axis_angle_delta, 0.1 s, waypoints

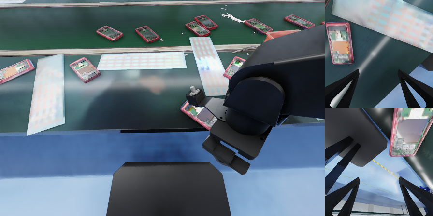R 284 -118 66, -18 -19 -97, 74 -67 -1, 88. L 433 542 66, 18 -19 -97, -74 -67 -1, 86. Base. Camera 220 27 327, 50 0 -87, 0 -100 0

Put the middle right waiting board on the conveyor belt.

right position: 0.1 0.0 0.1; rotation: 0.26 -0.35 -0.90 0.4; gripper: 8.8
left position: 0.0 -0.1 0.0; rotation: -0.40 -0.64 -0.66 0.5; gripper: 8.6
base: 0.5 0.1 0.0
